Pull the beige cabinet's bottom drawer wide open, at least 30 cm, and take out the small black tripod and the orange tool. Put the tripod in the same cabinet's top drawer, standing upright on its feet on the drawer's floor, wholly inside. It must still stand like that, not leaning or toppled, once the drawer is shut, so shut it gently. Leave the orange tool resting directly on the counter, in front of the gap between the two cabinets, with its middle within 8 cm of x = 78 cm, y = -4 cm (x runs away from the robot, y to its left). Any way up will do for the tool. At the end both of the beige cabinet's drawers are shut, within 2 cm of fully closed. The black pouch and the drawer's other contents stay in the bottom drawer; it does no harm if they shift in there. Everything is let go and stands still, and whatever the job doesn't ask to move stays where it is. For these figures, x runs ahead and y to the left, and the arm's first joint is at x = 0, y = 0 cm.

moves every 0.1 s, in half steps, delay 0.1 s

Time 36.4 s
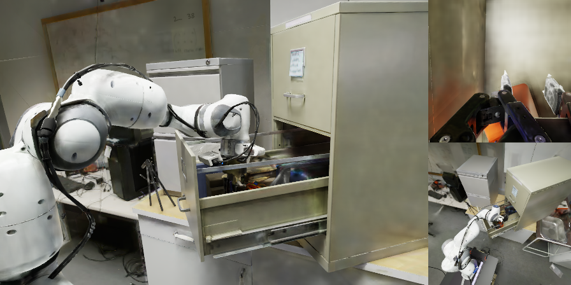C514 R506606443491597479474518595040e426523376

hold
hold
hold
hold
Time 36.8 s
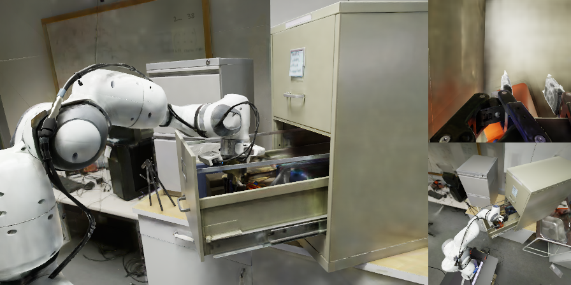C514 R507606444492597479474518595040e426523376

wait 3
R507500505
R515502510499500497500
R516504519502508494500
R515506527505518491500
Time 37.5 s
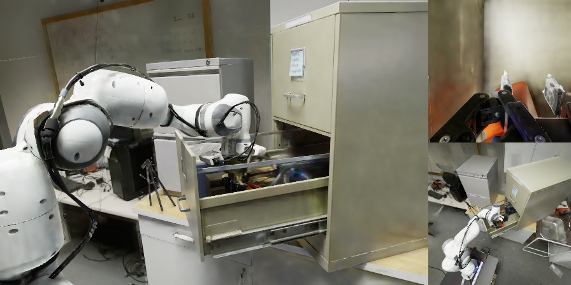C514 R507606445492597479475518595040e427523377

R517506534509526488500
R517508539512530485500
R519508539514532486500
R518510537514532486500
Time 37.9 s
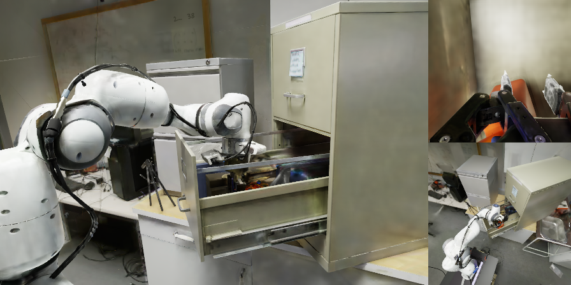C514 R509606449494598483485516598040e427523378

R512510526510524491500
R507510515507516494500
R503510508504510495500
R503510503503506497500
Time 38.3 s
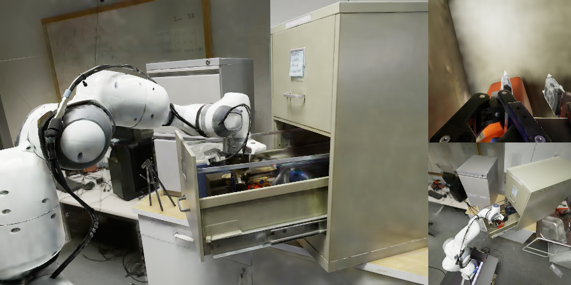C514 R511606452496599488495512599040e427523378

R501508503501506496500
R501508503501504496500
R500508500
R498508499
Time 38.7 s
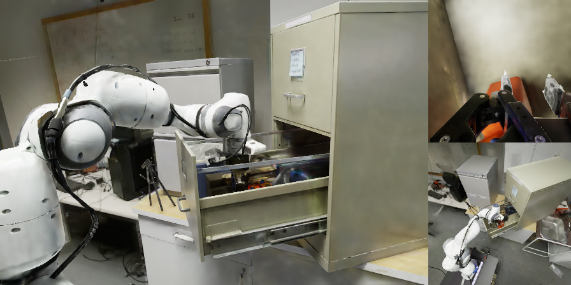C514 R511606453497599489497511599040e428523378

R499506497
R498500495
R498496495
R498494495
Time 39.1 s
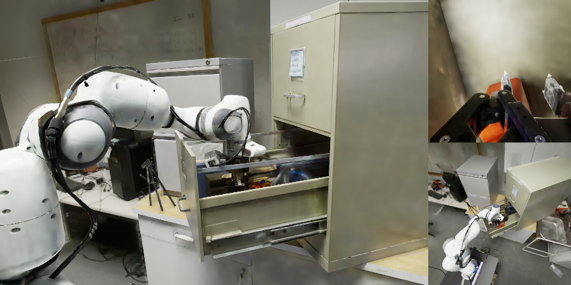C514 R511608453497599489498511599040e427523378

R498494495
R498494495
R504496506503514497500
R513498518507528494500
R519500529510538495500
R523502535513542494500
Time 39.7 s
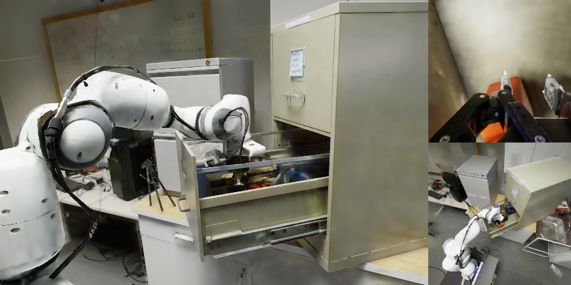C514 R512607454499600490506510599040e427523378

R528504539514542497500
R534506541511542498500
R537508542511542500500
R543508544509542499500
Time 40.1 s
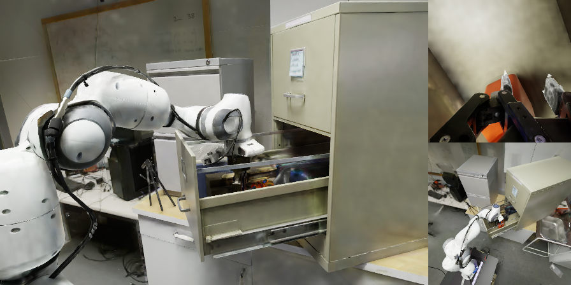C514 R515606457501600496527504596040e428523378

R539508538508528501500
R532508529506516502500
R526508523503508503500
R521506519503504503500
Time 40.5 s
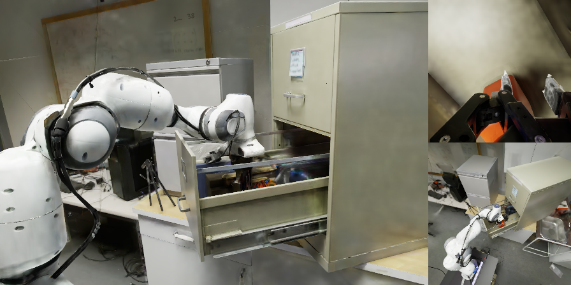C514 R517607460501600499540501592040e429524380

R519506518
R520506516
R517506513
R514504509
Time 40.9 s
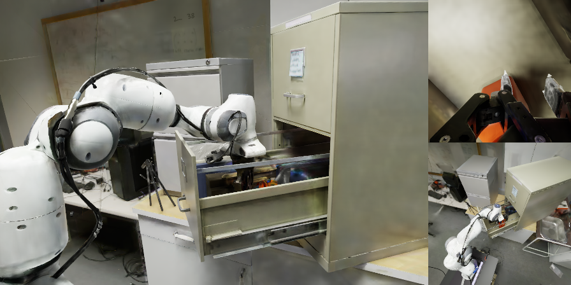C514 R519607462501600500542500591040e430525381

R507502505
hold
R497498497
R494498493
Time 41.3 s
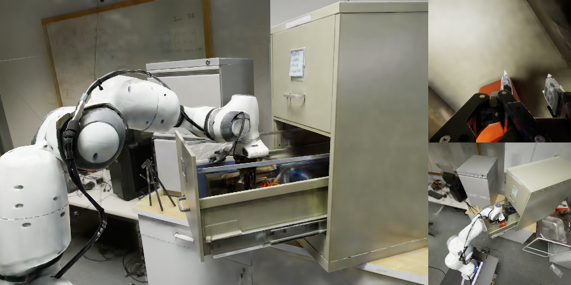C514 R521608463500600500543500591040e432526383

R494498493
R494498493
R494498493
R494498493
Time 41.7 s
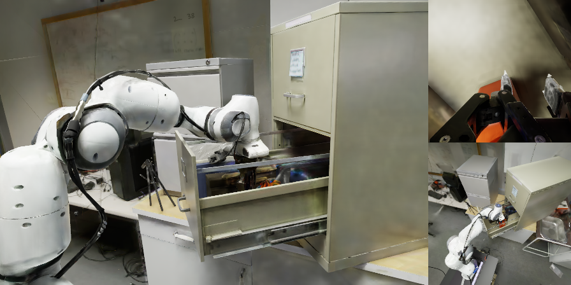C514 R521608463500600500542500591040e432526383

R495496496
R495496496
R494496498
R494496498
R494496500
R496498500
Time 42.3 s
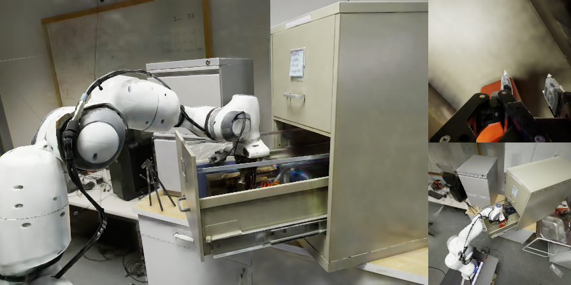C514 R520608463500600500541500591040e432526383

R496500500
R496502500
R496502500
R496502500
hold
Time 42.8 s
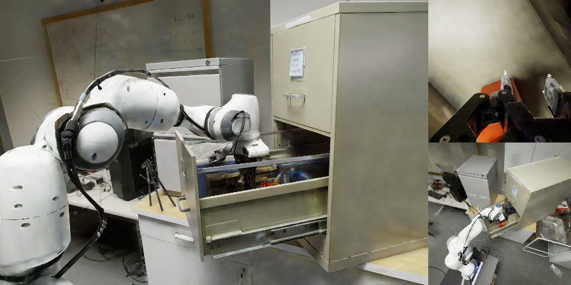C514 R520607463500600500541500591040e432525382

hold
hold
hold
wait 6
R496496483494486500540
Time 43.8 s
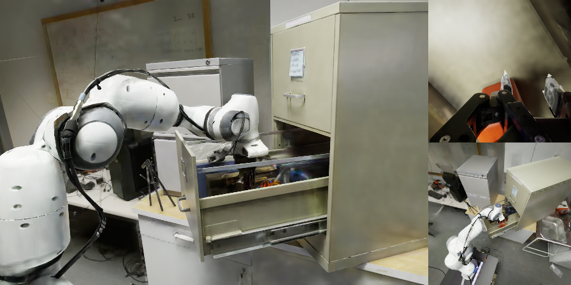C514 R520607462499600500541500591040e431525382

R488492465487470499540
R484490447482454497540
R484488434479446498533
R490490436479446498525
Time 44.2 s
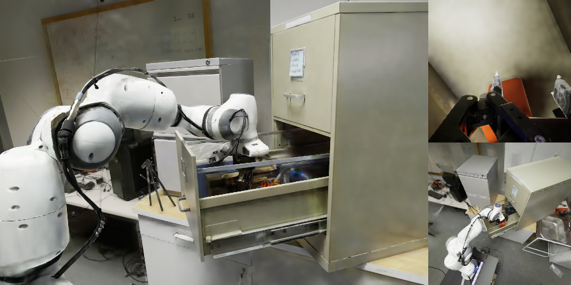C514 R518607458500600495529505596063e430525381

R499494442479446498516
R511498459484460498508
R521502474488472498500
R529502485492482499500
